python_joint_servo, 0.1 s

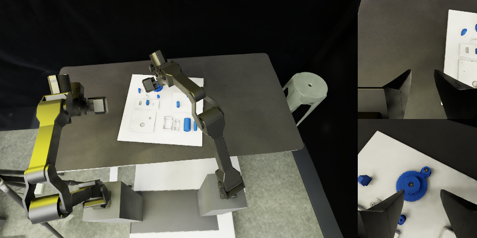R joints 26 131 109 -36 3 4, 517 -6 65, 51 19 -84, 36 -93 0, 50. L joints 6 73 65 -47 3 5, 330 277 182, 57 0 -82, 1 -100 0, 32. Camera -115 -49 865, 47 -3 -88, -8 -100 0
right.servo_j([0.461, 2.286, 1.910, -0.624, 0.055, 0.075])
right.gripper.move(0.050)
left.servo_j([0.107, 1.281, 1.134, -0.824, 0.060, 0.085])
left.gripper.move(0.032)

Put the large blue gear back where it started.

right.servo_j([0.471, 2.323, 1.965, -0.639, 0.058, 0.079])
right.gripper.move(0.049)
